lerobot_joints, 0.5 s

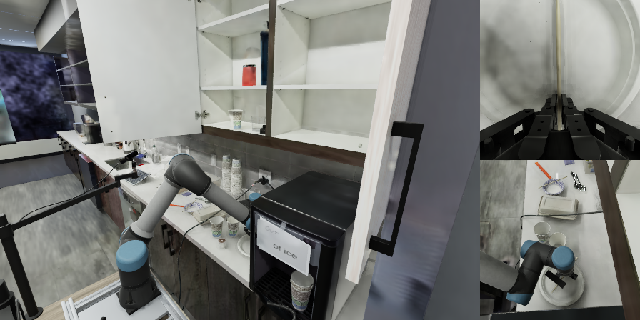R joints -202 -53 97 -136 -84 109, 657 -95 34, 7 9 -99, -76 65 0, 5. Camera -248 -848 890, 69 66 -29, 69 -72 0
{"j1.pos": -202.2, "j2.pos": -53.0, "j3.pos": 97.2, "j4.pos": -136.1, "j5.pos": -83.9, "j6.pos": 108.7, "grip.pos": 6}

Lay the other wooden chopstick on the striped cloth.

{"j1.pos": -202.0, "j2.pos": -54.8, "j3.pos": 97.0, "j4.pos": -134.2, "j5.pos": -83.9, "j6.pos": 109.0, "grip.pos": 0}
